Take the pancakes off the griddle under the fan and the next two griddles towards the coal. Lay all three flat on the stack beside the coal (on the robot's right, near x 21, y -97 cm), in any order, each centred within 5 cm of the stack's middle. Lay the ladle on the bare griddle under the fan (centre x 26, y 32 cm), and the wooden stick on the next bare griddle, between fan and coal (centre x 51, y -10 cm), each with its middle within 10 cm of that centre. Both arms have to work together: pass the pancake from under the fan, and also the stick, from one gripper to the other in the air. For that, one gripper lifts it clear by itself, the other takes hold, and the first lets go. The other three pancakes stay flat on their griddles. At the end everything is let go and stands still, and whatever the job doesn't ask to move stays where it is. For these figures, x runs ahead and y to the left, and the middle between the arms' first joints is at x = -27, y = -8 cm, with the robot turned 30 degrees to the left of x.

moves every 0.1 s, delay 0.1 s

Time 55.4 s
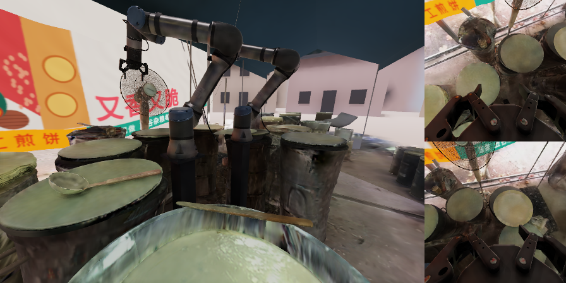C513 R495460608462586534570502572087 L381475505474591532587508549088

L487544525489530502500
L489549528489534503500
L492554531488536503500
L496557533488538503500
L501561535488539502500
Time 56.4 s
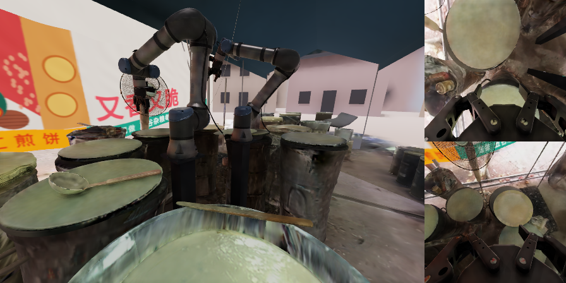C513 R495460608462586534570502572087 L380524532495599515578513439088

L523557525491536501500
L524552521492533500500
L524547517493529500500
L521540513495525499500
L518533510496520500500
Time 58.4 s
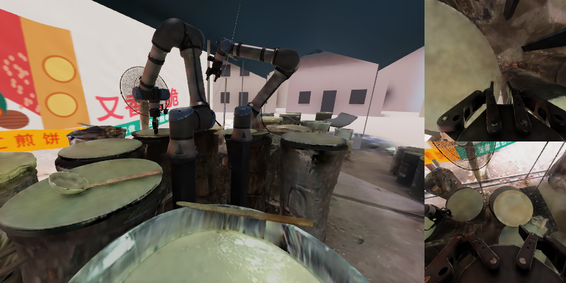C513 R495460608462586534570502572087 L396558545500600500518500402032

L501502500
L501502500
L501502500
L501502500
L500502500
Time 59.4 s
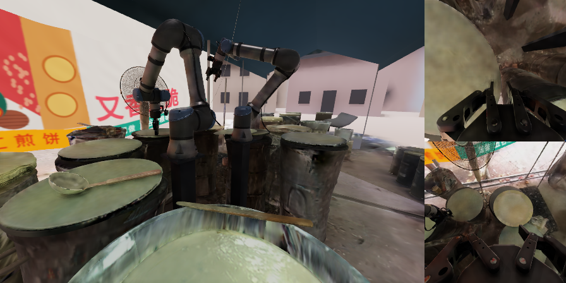C513 R495460608462586534570502572087 L396560545500600500518500402032

L500502500
hold
L500502500
hold
L500502500
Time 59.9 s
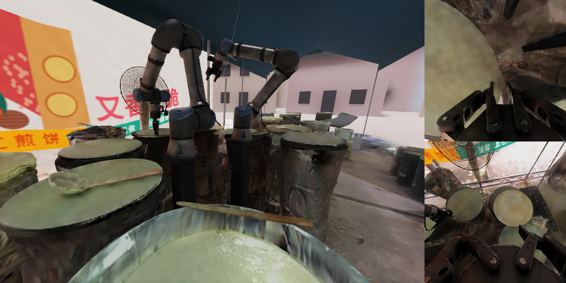C513 R495460608462586534570502572087 L396560545500600500518500402032

hold
L500502500
hold
L500502500
hold
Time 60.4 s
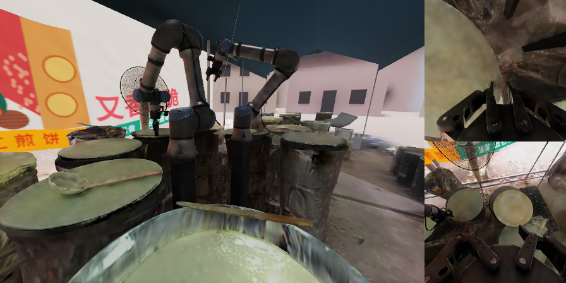C513 R495460608462586534570502572087 L396561545500600500518500402032

L500502500
L500500500
hold
L500499500
L500498499
L500497499
L500498499
L500498500500500500468
L500498500500500500468
L500498500500500500470
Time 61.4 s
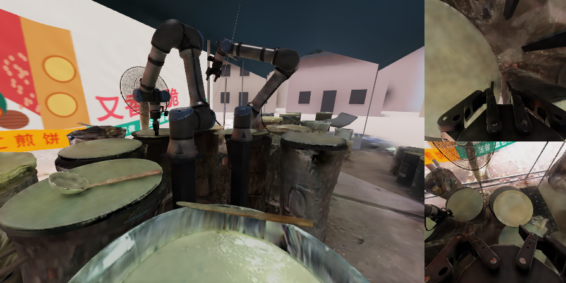C513 R495460608462586534570502572087 L396561545500600500518500402014

L499498500500500500486
L499499500500500500490
L499499500500500500490
L500500500500500500490
L498477509
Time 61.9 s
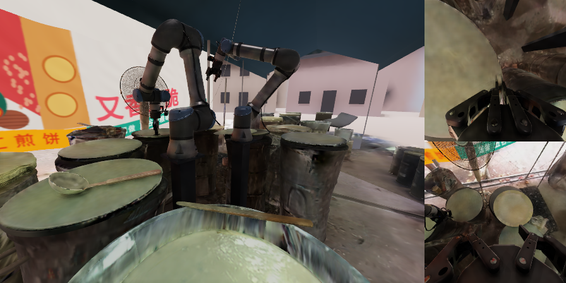C513 R495460608462586534570502572087 L396560545500600500518500402010

L497455518
L497438524
L498439523
L498439523
L497439524
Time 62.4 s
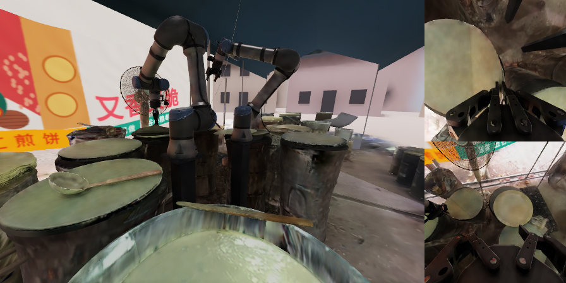C513 R495460608462586534570502572087 L395536554500600500518500402010

L497440524
L497439523
L498440523
L498439523500499500491
L497440524500496500491
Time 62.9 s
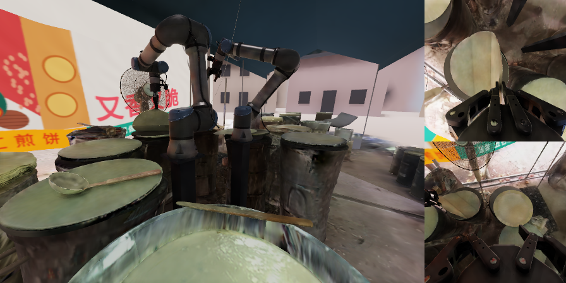C513 R495460608462586534570502572087 L393510564500600500518500402009

L497441524500494500491
L497442524500491500491
L498441523500489500491
L497441523500487500491
L497441524500486500491
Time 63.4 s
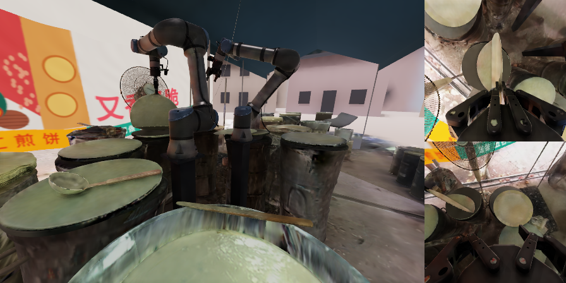C513 R495460608462586534570502572087 L392482574500600500531500405009

L497442524500486500491
L498442524500485499491
L498442524500486499491
L497442524499486499491
L498465516499491500491
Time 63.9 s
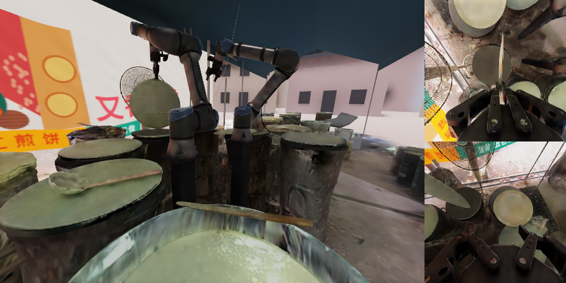C513 R495460608462586534570502572087 L390453585500600500552500415009

L499488507499496500491
L501503500
hold
hold
R499500500
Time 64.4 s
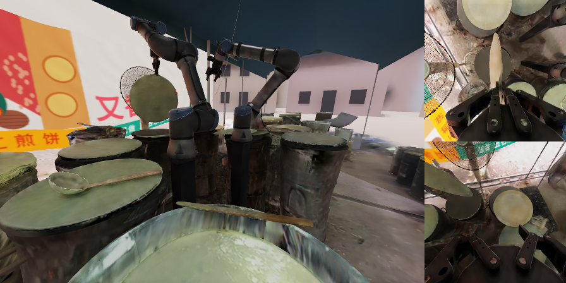C513 R495460608462586534570502572087 L390447588500600500557500418009

R495499499498502501500
R490498498495505503500
R484497497491508504500
R480497497488510505500
R475496497486513506500
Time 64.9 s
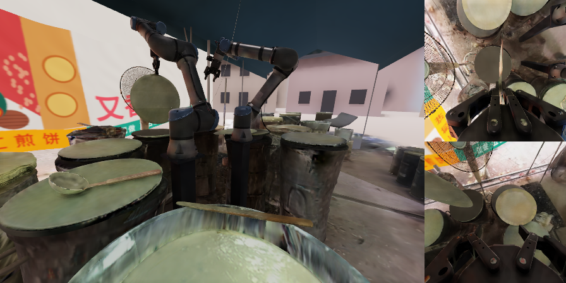C513 R491459607461587530574510566087 L390447588500600500557500418009

R471496496484515507500
R467495496482517507500
R464495496480519507500
R461495496478520507500
R459495496477522506500
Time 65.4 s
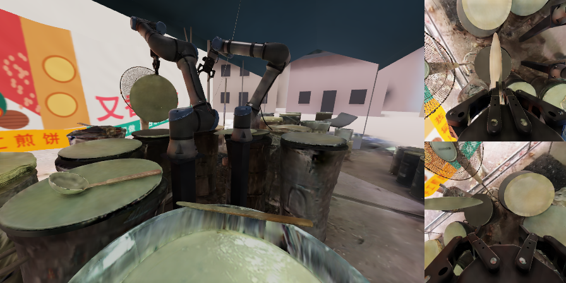C513 R476457605458589515586534539087 L390447588500600500557500418009

R457495498476522505500
R456495499475523504500
R455496499474524504500
R455497500473524502500
R456497501473524501500
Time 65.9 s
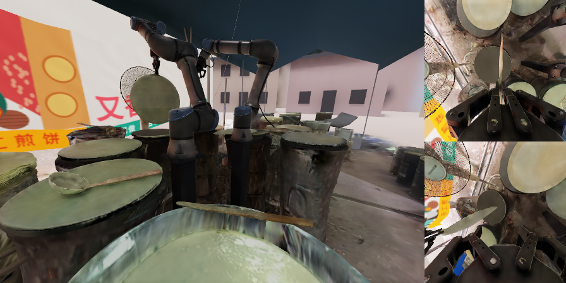C513 R456455604453588496588546489087 L390447588500600500557500418009

R457498502473523500500
R459499503474522499500
R460499504475521498500
R463500505477519498500
R466500505478518497500
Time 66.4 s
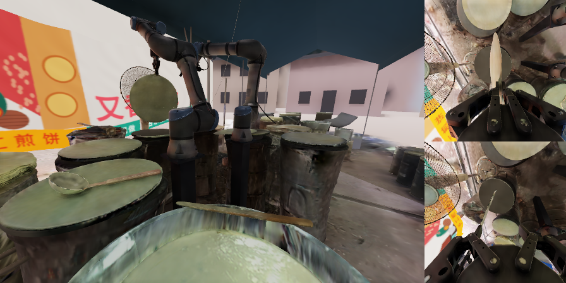C513 R437454605449583477576530442087 L390447588500600500557500418009

R470501505480516497500
R473501505481514497500
R478502505484512497500
R482501505487509497500
R487501503491507498500
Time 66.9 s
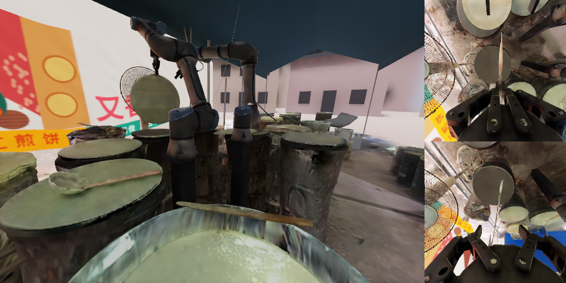C513 R424454607446577465561506421087 L390447588500600500557500418009

R492501502495504499500
R496500501
hold
hold
hold
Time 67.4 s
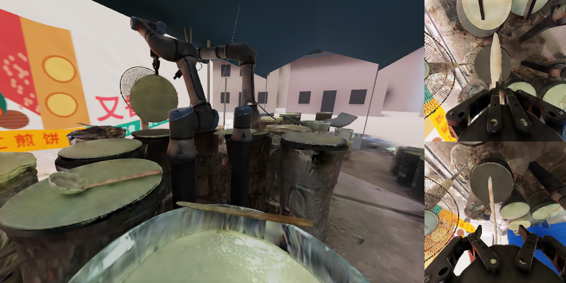C513 R422454607446575463557500418087 L390447588500600500557500418009

hold
hold
R491512495
R475534485
R470543479
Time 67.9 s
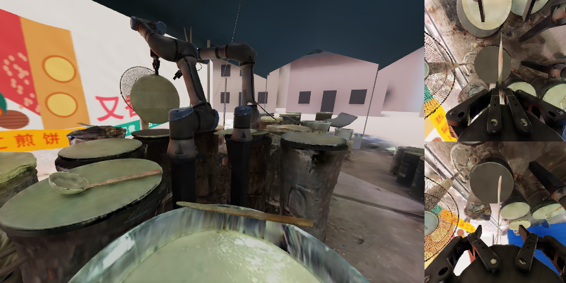C513 R419457606446575463556500417087 L390447588500600500557500418009

R481528485
R495508495
hold
hold
hold
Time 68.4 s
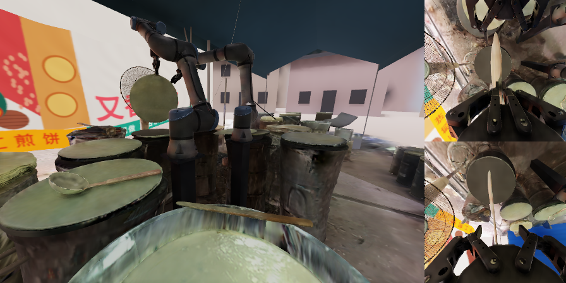C513 R413466602446575463556500417087 L390447588500600500557500418009

hold
R500500500500500500460
R500500500500500500460
R500500500500500500460
R500500500500500500460
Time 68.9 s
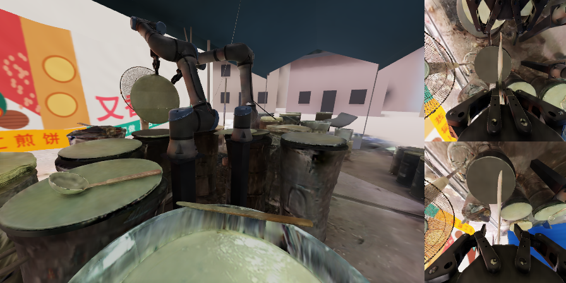C513 R413466602446575463557500417061 L390447588500600500557500418009

R500500500500500500460
R500500500500500500460
R500500500500500500465
R500500500500500500481
R500500500500500500490
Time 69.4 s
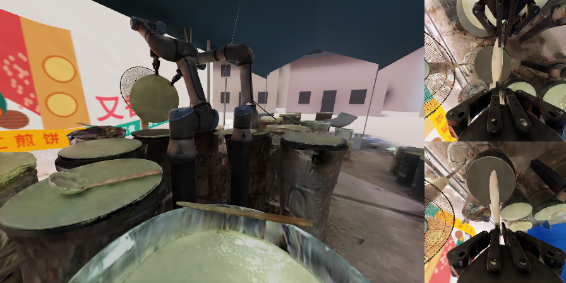C513 R413466602446575463557500417010 L390447588500600500557500418009

R500500500500500500490
R500500500500500500490
L500500500500500500540
L500500500500500500540
L500500500500500500540
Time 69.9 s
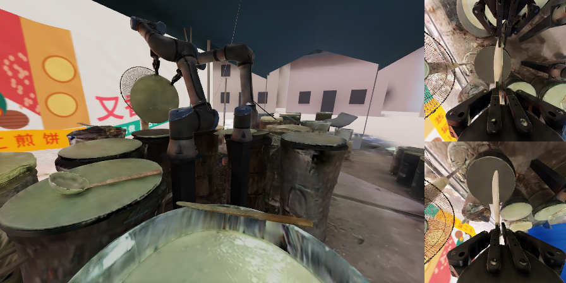C513 R413466602446575463557500417010 L390447588500600500557500418021

L500500500500500500531
L502489492500500500518
L504479484500500500506
L505471478
L505472477
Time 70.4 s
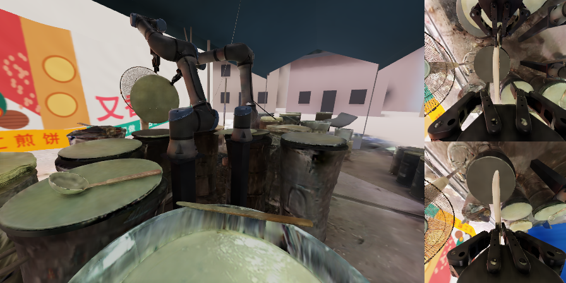C513 R413466602446575463557500417010 L391443584500600499556500417052

L503482486
L500493494
hold
L499502500
hold
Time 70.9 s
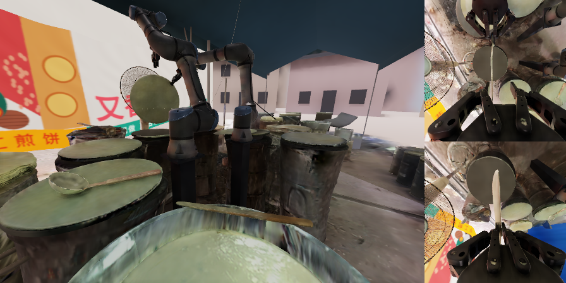C513 R413466602446575463556500417010 L392437580500600500556500417052

R501500502
R503500508
R506499517502499501490
R509498527504498502490
R513497536505498503490
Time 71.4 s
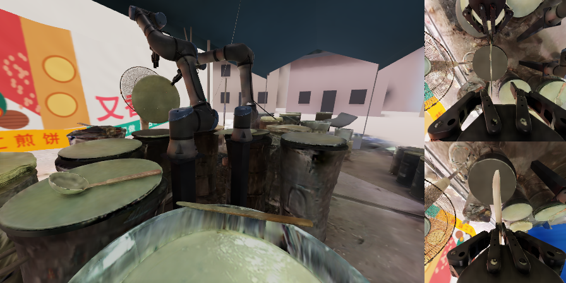C513 R415466606446576464557502418010 L392437580500600500556500417052

R518498544506498503490
R523497551506497504490
R528497557507496504490
R534497562508496505490
R540497565509496505490
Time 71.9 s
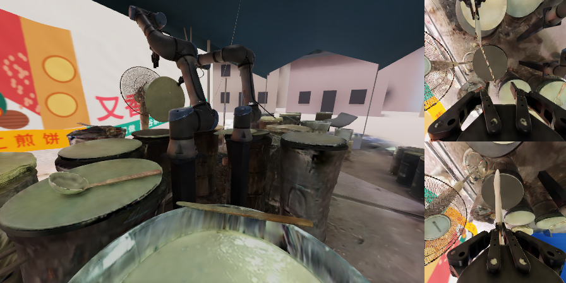C513 R425464628443576469561513422010 L392437580500600500556500417052

R547497569510496505490
R554497571511496504490
R561498572512496504490
R568498570512495505490
R574498569512495505490
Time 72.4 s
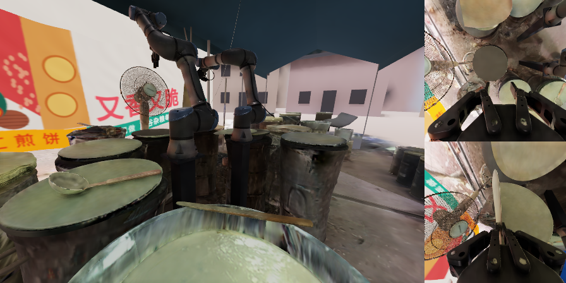C513 R452463663439576479564532431010 L392437580500600500556500417052

R580498566512495505490
R586498563513495504490
R591499558513495504490
R595499552514496504490
R597500545513496503490
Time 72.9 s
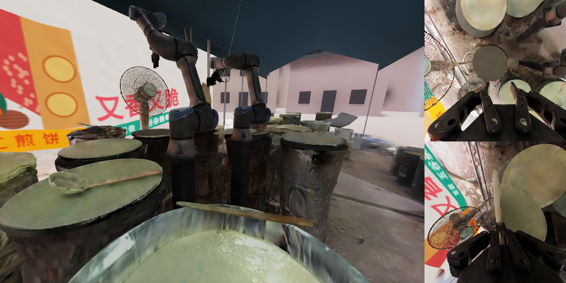C513 R487462690435575488566548443010 L392437580500600500556500417052

R600500539514496503490
R600500533513496502490
R599500527513496502490
R596500520513496502490
R594501514513497502490
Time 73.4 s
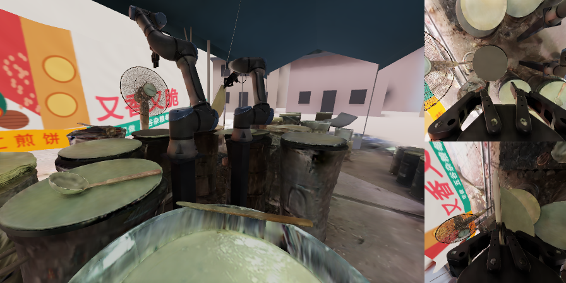C513 R533462706432574500567562459010 L392437580500600500556500417052

R589502508512497501490
R584502505511498500490
R576502501511498500490
R569501498510498500490
R560501495508498500490
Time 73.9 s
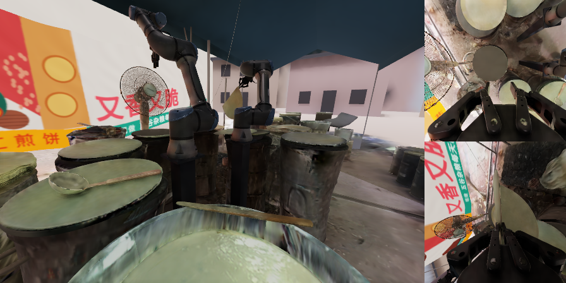C513 R575463709431572512568569476010 L392437580500600500556500417052

R551501495507498500490
R540501495506499500490
R529500496504499500490
R517500497
R508500499
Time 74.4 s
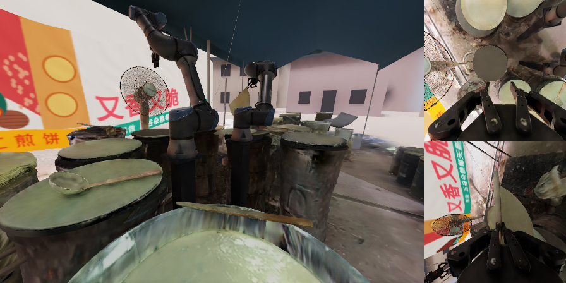C513 R592463707431571516569571483010 L392437580500600500556500417052

hold
hold
hold
hold
R510506500501502501490
R539521499501505502490
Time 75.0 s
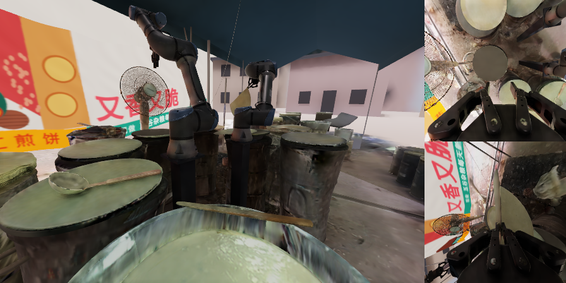C513 R593464707431571516569571483010 L392437580500600500556500417052

R579543493501510504490
R618564481501515506490
R646584463502520508490
R599557470502513505490
R605563454503515506490
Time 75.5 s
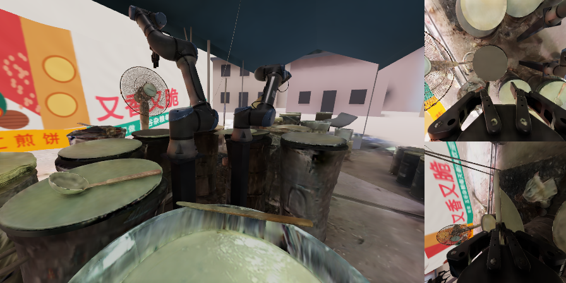C513 R637488699431565532558576472010 L392437580500600500556500417052

R621577431504518507490
R607568437503517506490
R595567426504516505490
R595573408505519505490
R583563417505516504490
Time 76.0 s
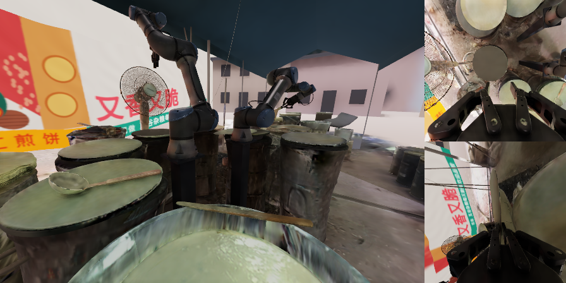C513 R690523665437555556540584463010 L392437580500600500556500417052

R562555420504515504490
R555554418505514503490
R560562401505517504490
R533538439504510502490
R513517473501505501490
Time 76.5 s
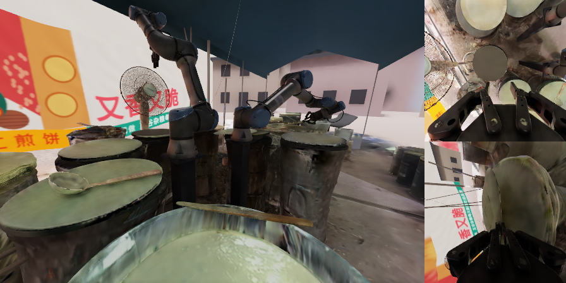C513 R714545631448548571528588461010 L392437580500600500556500417052

R503504494
hold
hold
hold
hold
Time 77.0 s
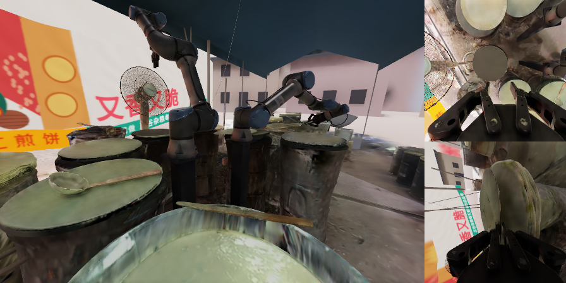C513 R716548627450547573526588461010 L392437580500600500556500417052

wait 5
R500500500500500500522
R500500500500500500522
R500500500500500500522
R500500500500500500512
R508482488
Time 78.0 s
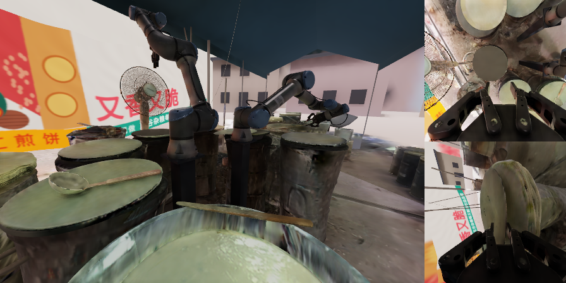C513 R716548627450547573526588461032 L392437580500600500556500417052

R516464476
R521448470
R518446473
R512442482
R508439488
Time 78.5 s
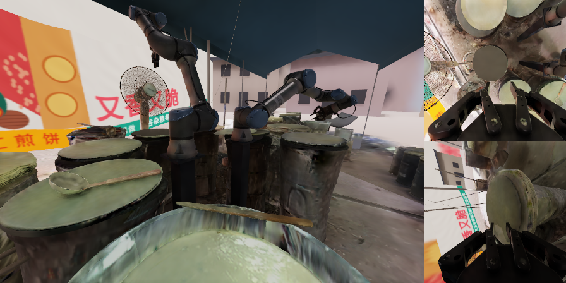C513 R723527616450547573526588461032 L392437580500600500556500417052

R505437494
R505437494
R503461496
R501485497
R500504499
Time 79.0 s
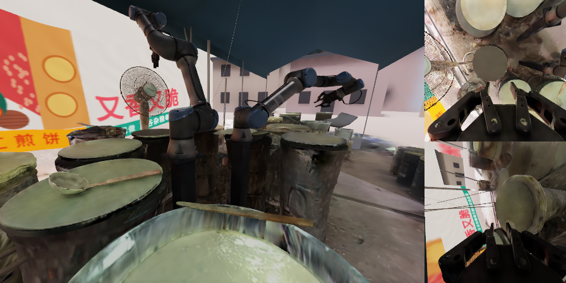C513 R725505614450547573527588461032 L392437580500600500556500417052

hold
hold
hold
R499501501
R492504508499497499500
R482507517497494498500
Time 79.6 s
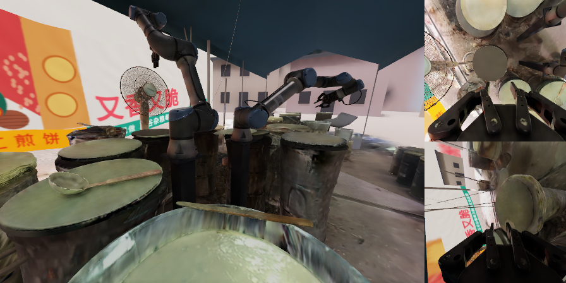C513 R724506615450547573526588461032 L392437580500600500556500417052

R470510528495491497500
R460514534493490496500
R450518539491487495500
R441521541490485493500
R433524542490484492500
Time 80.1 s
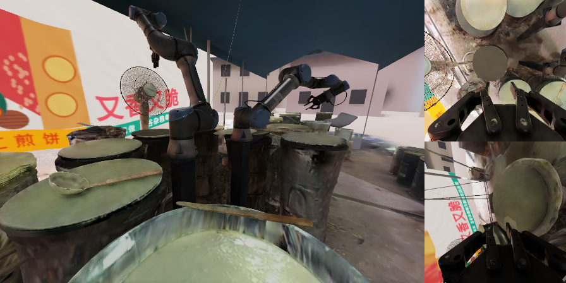C513 R708512628443557559538582457032 L392437580500600500556500417052

R426526539489483490500
R420528535489482489500
R416530529489481487500
R413532523490482486500
R413533515490482485500
